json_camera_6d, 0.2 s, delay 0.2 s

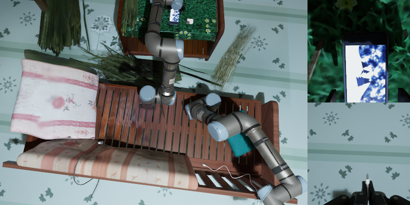R 564 693 1175, -5 64 77, -100 -9 1, 5. L 168 -714 1761, -1 24 97, 99 12 -2, 88. Camera 1750, 0 -25 -97
{"right": {"position": [0.564, 0.693, 1.175], "rotation": [-0.077, 0.764, -0.641, -0.996, -0.094, 0.008], "gripper": 0.005}, "left": {"position": [0.168, -0.714, 1.761], "rotation": [0.123, -0.962, 0.243, 0.992, 0.122, -0.020], "gripper": 0.088}}

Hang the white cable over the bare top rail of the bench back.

{"right": {"position": [0.494, 0.813, 1.274], "rotation": [-0.108, 0.799, -0.592, -0.993, -0.114, 0.027], "gripper": 0.000}, "left": {"position": [0.168, -0.714, 1.760], "rotation": [0.123, -0.962, 0.242, 0.992, 0.122, -0.019], "gripper": 0.088}}
